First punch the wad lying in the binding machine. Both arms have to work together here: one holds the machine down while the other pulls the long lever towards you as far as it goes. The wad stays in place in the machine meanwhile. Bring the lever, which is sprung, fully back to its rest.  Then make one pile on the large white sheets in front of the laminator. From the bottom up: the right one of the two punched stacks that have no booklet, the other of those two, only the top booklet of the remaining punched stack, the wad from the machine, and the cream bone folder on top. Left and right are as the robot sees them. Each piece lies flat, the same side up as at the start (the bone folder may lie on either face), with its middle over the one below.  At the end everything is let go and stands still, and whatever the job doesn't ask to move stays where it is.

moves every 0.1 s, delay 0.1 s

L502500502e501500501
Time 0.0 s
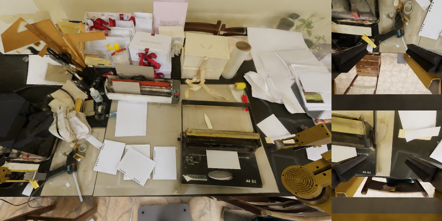C562 R622649282500600499600500505092e591602251 L384646257501600502600499504091e349600227

R501501498 L510502506501502499500e505500504
R501501498 L520503511502504499500e509500507
L529503517503506499500e514498511
L539503523505508498500e518497515
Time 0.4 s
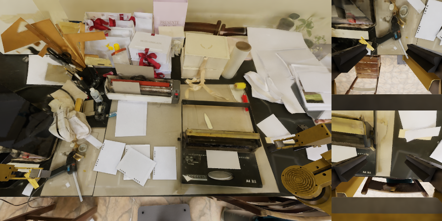C562 R622649282500600499600500505092e591602251 L389646260501600505600499500091e350599229

L547503528507509498500e521496516
L554503531508512499500e525494519
L561501533510514499500e529492521
L568500535512516499500e532490521
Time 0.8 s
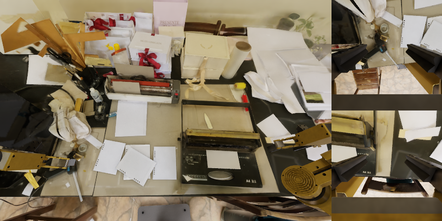C562 R622649282500600499600500505092e591602251 L408647274505599516599498485091e358597236

L575498535513518500500e535487522
L580495534515520501500e539485522
L585492532517523501500e541483520
L589491527518525502500e542482518
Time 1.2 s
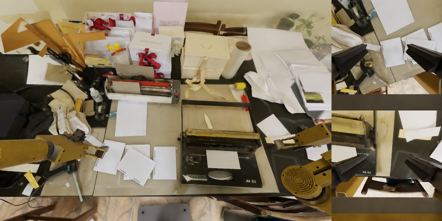C562 R622649282500600499600500505092e591602251 L439646290511593534591504458091e372591244

L591489521519526503500e544479516
L594487513520528504500e545478514
L594487505521530505500e546477511
L593488496521531506500e545476508
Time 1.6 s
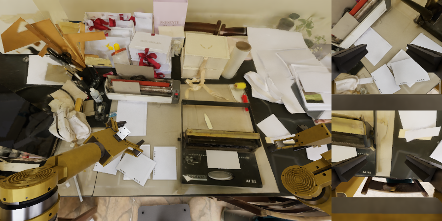C562 R622649282500600499600500505092e591602251 L476642300524582552567525430091e388583251

L589491488521532507500e544475505
L584495479521532508500e543476502
L576500472521532509500e541477500
L568506467520532510500e539478497
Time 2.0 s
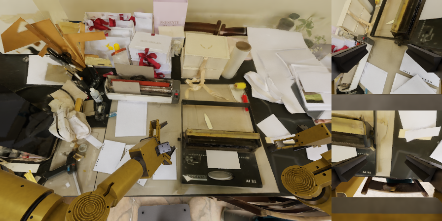C562 R622649282500600499600500505092e591602251 L512640295543569559526553419091e405574254

L557512464519530511500e536479495
L546516463517529511500e534480494
L537520464515527511500e529482493
L526522469514524511500e527485492
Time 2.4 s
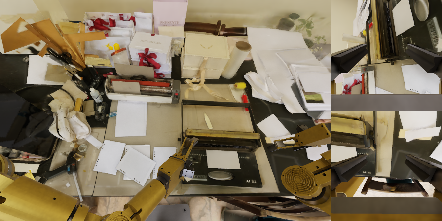C562 R622649282500600499600500505092e591602251 L534646281557563553482573434091e419566253

L519522472513521510500e524487492
L512521477511518509500e521489493
L508518482508514508500e517491494
L505512488506510506500e512494495
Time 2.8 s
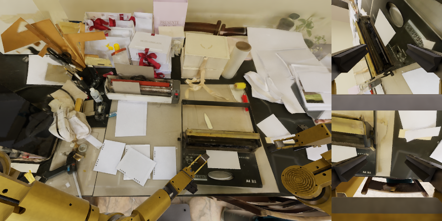C562 R622649282500600499600500505092e591602251 L540656271562564545454576455091e427561251

L504506493504506503500e508497497
L503501497e504499498
L503499498
L503499499
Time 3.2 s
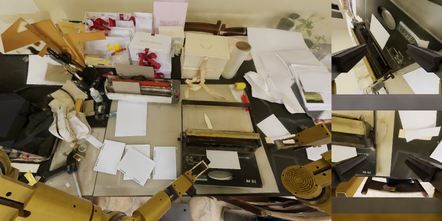C562 R622649282500600499600500505092e591602251 L541659268562565543447576462091e429559250

L503499499
L503498499
L503498498
L502499499
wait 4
L500501500
L501502500
L500502500
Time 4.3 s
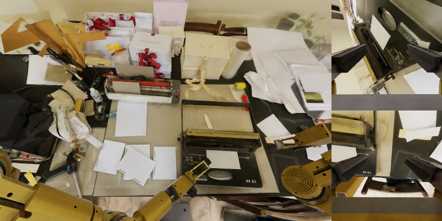C562 R622649282500600499600500505092e591602251 L541659268563565543447576462091e430559250

L500502500
L500502500
L500503499
L500503499
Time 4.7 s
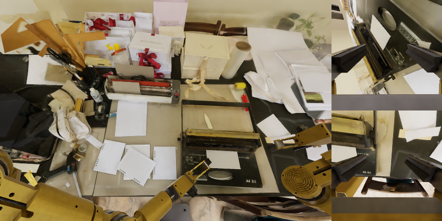C562 R622649282500600499600500505092e591602251 L542659268563565543447576463091e430560250

L500502500
L500502500
L500503500
L500503500e497508501
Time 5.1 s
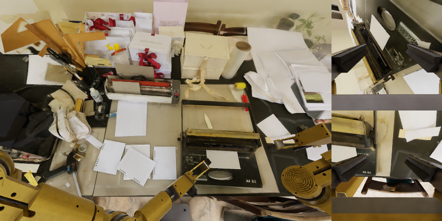C562 R622649282500600499600500505092e591602251 L542660268563565544447576463091e430561250

L499502500e496507501
L500503499
L500503500
L500503500
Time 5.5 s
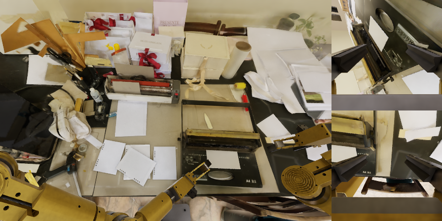C562 R622649282500600499600500505092e591602251 L542662267563565543447576463091e430563250

L500502499
L500502499
L499503500
L500500500
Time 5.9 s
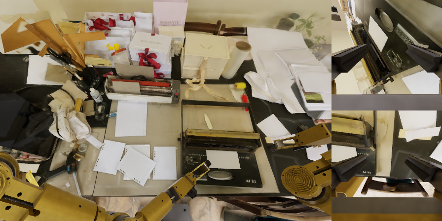C562 R622649282500600499600500505092e591602251 L542662267563565543447576463091e430564250

L500500500
hold
hold
L500501500
L500502500
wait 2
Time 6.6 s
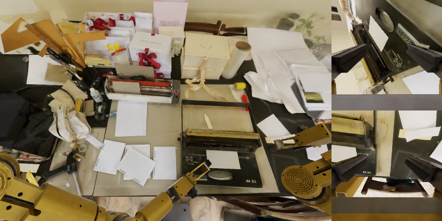C562 R622649282500600499600500505092e591602250 L542662267563564543447576463092e430564250

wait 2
R501499503501499499500e500500500
R504496512503496497500e501499501
R508493525505492494500e502499501
R510488538507488491500e503498502
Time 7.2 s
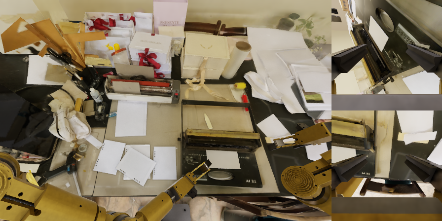C562 R623648286503600502600497509092e591602250 L542662267563564543447577463092e430564250

R509483550510485488500e504498502
R504478560512482486500e505499502
R496474568513479485500e506498502
R486469574514476485500e507497503
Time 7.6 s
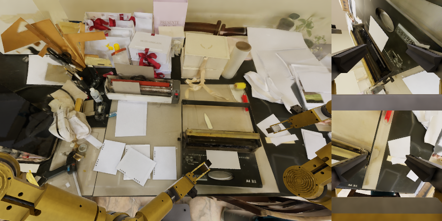C562 R624641309517596521592477530092e593601251 L542662267563564543447577463092e430564250

R472468575515475485500e509498503
R458469573515474486500e510498502
R446474567514473487500e511498503
R435481558512473488500e512498503
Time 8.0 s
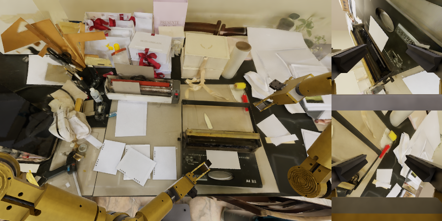C562 R608628340522584550569451553092e596600252 L542662267563564543447577463092e430564250

R427491546510473489500e513497503
R424502534508474491500e515498503
R425515522505475493500e516498503
R431525511503477494500e516497503
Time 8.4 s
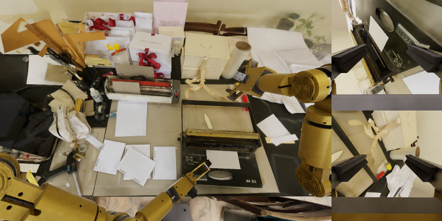C562 R575625357508573568538435566092e601600253 L542662267563564543447577463092e430564250

R440534502501480495500e516497503
R450541495498483496500e515496503
R461544490497486497500e514496503
R471543488497489498500e514497502
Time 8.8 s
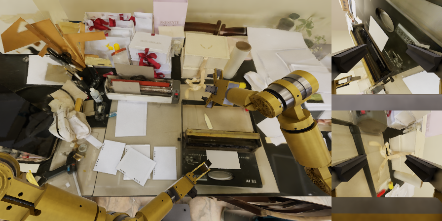C562 R550640355492572568514433573092e607599255 L542662267563564543447577463092e430564250

R482542487496492499500e513497502
R489537488496494499500e512497502
R495530490497496499500e509497501
R498521493498497499500e507498501
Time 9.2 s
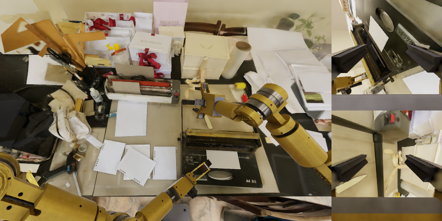C562 R541657350485576563505437577092e612598255 L542662267563564543447577463092e430564250

R501513496e504499501
R501505499e502499500
hold
hold
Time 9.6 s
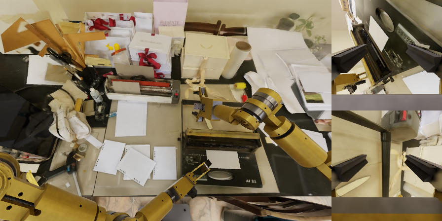C562 R541661348484577562503438578092e614597256 L542662267563564543447577463092e430564250

hold
hold
R500502502499500500460
R499505504499500500460 L500502500
R499508506500500500460 L500502500
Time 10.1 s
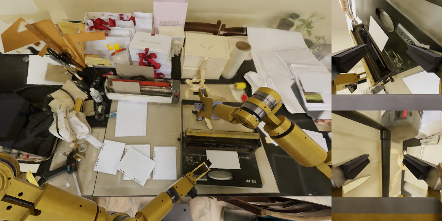C562 R542662349485577561503438579074e614597256 L543662267563564543447577463092e430564250

R498510507500500500472
R499509505499500500489 L499502500
R499509505 L499502500
R498511507
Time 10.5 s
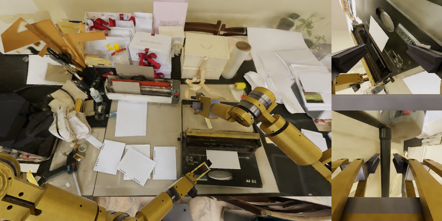C562 R541665352484578561503438579036e612597256 L543662268563564543447577464093e430564250

R498512507 L499502499
R498509505 L499502499
R499505502500501500490
R499501500500500500490
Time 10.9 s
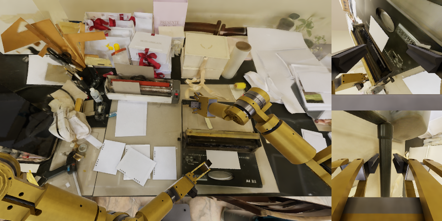C562 R540669354484578561503438579034e609597255 L543662268563564543447577464093e430564250

R499500500500500500493
hold
hold
hold
R500500500500500500472
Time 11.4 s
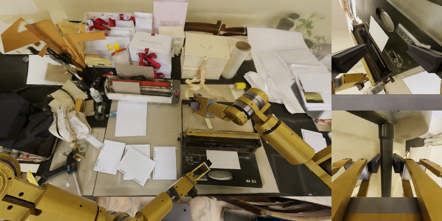C562 R540669354485578561503439579028e609597255 L543662268563564543447577464093e430564250

R500500500500500500472
R500500500500500500472
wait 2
R501494500502500500490
R500488501504500500490
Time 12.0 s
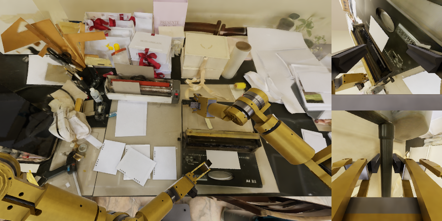C562 R540669354485577561503438579028e609597255 L543662268563564543447577464093e430564250

R500491501503500500490
R501491500503500500490
R501487500505500500490 Le497506501
R500485500506500499490 Le497506501
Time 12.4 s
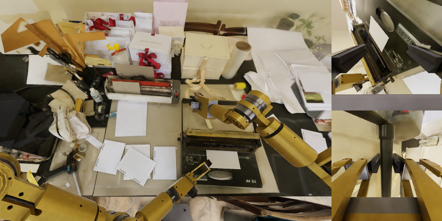C562 R540665354485574566503434575028e611598255 L543662268563564543447577464093e429565250

R500486500505500499490 L499502499
R499486499505499500490
R500486499505500500490
R501486498505500499490
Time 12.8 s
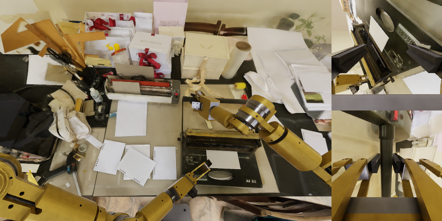C562 R540659354485569571503428570028e614599254 L543662268563564543447577464093e429566250

R500486498505500500490
R500486498505500500490
R500486497505500500490
R499486497505500500490
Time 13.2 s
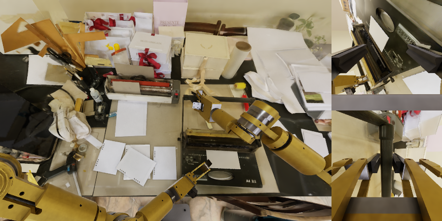C562 R540653353485563576503424564028e616600254 L543662268563564543447577464093e429566250

R499486497505500500490
R500486496505500499490
R500486495505500499490
R499486495505500500490
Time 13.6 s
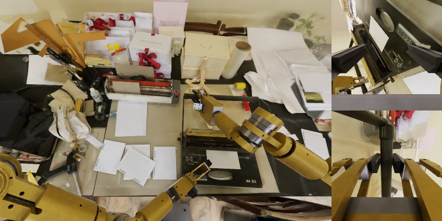C562 R540648352485558580502419559028e617601253 L543662268563564543447577464093e429566250

R499487496505500500490
R499487495505500500490
R499487494505500500490
R499487494505500500490 Le497506501
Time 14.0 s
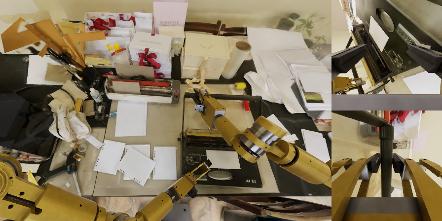C562 R540642350485552584502415552028e618602253 L543662268563564543447577464093e429566250

R499487494505500500490 Le497506501
R499488493505500500490 L499502499
R499487493505500500490
R499487492505500500490
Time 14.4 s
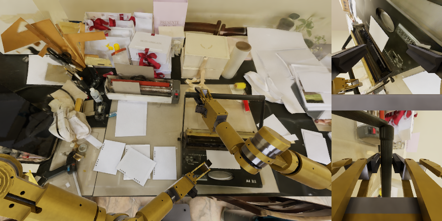C562 R540637347486545588502411546028e619604252 L543662268563564543447577464093e428567250

R499488493505500500490
R499489492505500500490
R499488491505500500490
R499488491505500500490
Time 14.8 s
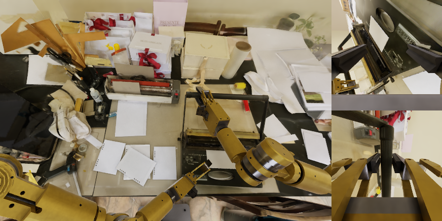C562 R540632344486539591501408539028e620605251 L543662268563564543447577464093e428567250

R499489492504500500490
R498490491505500500490
R499489490505500500490
R499490490505500500490
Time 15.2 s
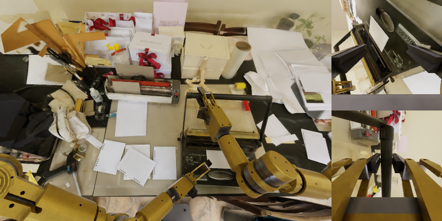C562 R540627341486532594501405533028e620607250 L543662268563564543447577464093e428567250

R499490491505500500490
R498491490505500500490
R498491489505500500490
R498490488505500500490
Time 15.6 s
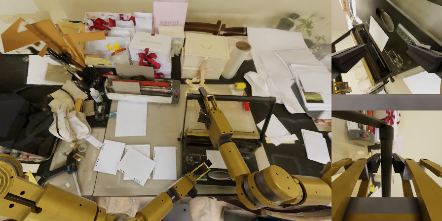C562 R540623337486525596500403525029e619609248 L543662268563564543447577464093e428567250

R499491489505500500490e500499501
R499492489505499500490e500498501
R499491489505500500490
R498491488505500500490
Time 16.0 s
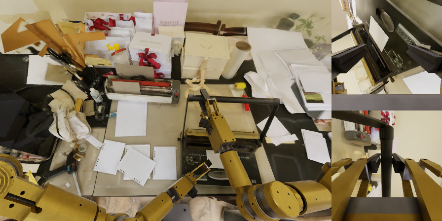C562 R539619332486518597500402518029e619609248 L543662268563564543447577464093e428567250

R498492489504500500490
R498494488505500500490
R499493487505500500490
R499494486505500500490e498499500 Le497506500
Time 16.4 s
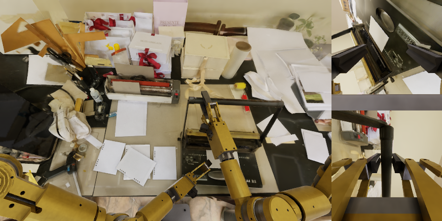C562 R539616328486511598499401511029e618611246 L543662268563564543447577464093e428567250

R498494488505500500490e497498502 Le497506500
R498493489505499500490
R499494487505500500490
R499495486505500500490
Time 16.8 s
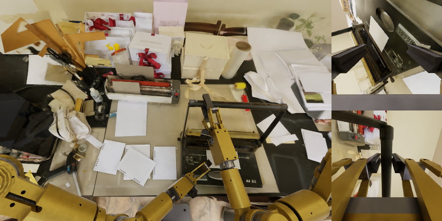C562 R539613323486503599499400503029e617612246 L543662268563564543447577464093e427568250

R498496487504500500490
R498496487504500500490
R498497486503500500490
R498497486503500500490e495499501
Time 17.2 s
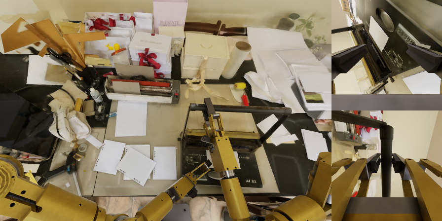C562 R539611317486497599499400496029e616614244 L543662268563564543447577464093e427568250

R498497486503500500490e495498502
R498496486503499500490
R498498486503499500490
R498498486503500501490
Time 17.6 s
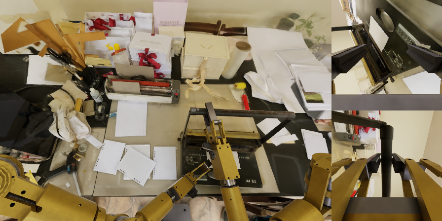C562 R539610312486492599498400492029e614615243 L543662268563564543447577464093e427568250

R498498486503500501490
R498499486503500500490
R498500485503500500490e494501498
R498500485503499500490e493501498
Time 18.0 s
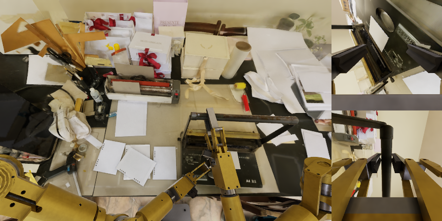C562 R539609306487487598498401487028e612617240 L543662268563564543447577464093e427568250

R498499486503499501490
R498500486503500501490
R498501485
R498502486502500500490
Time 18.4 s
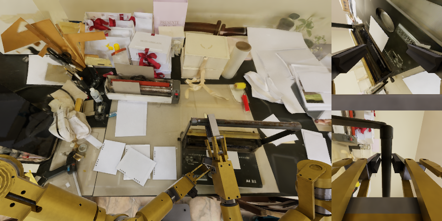C562 R539609301487483598498402483028e610618239 L543662268563564543447577464093e427568250

R498501488503499500490
R498501491
R499501492501500501490
R499501491502500501490
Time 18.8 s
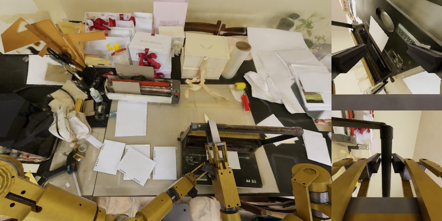C562 R539609296486480597498402479028e609620237 L543662268563564543447577464093e427568250

R498502491
R498502492501500501490e495500499
R499502493501500501490e495500499
R498500493502499501490
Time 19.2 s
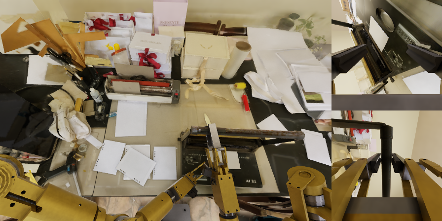C562 R539609293487477596498403477028e607621235 L543662268563564543447577464093e427568250

R499501494
R499502494
R499501496
R499501496501500501490
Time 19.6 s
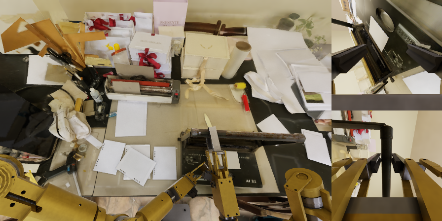C562 R538609291486476596498403475028e607622234 L543662268563564543447577464093e427568250

R499501496
R499502496
R500501497
R499501497
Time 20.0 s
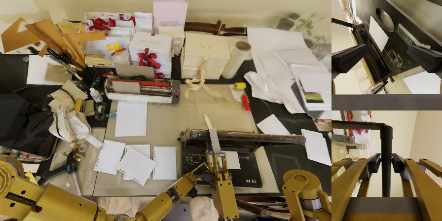C562 R538609290487475596498403474028e606622233 L543662268563564543447577464093e427568250

R499501497501499501490
R499501497 Le498505500
R500502497 Le498505500
R500501497
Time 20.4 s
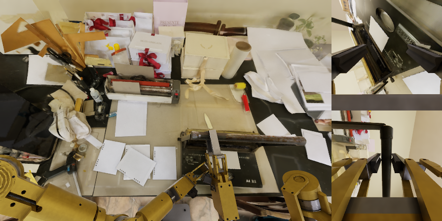C562 R538610289486474595498404473028e606623233 L543662268563564543447577464093e427569250

R499501497
R500501497501500501490
R500502497
R499502497
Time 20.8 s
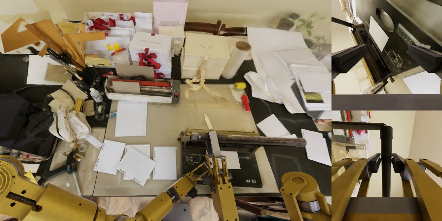C562 R538610288486473595498404472028e606623232 L543662268563564543447577464093e427569250

R499501497
R500501498
hold
hold
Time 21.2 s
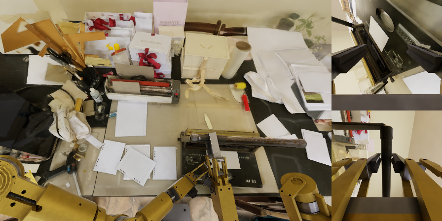C562 R538610287487472595498404472028e605624231 L543662268563564543447577464093e427569250

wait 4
R499500498501499501490
R499501497
R500502498501500501490
R500501498
R499501498
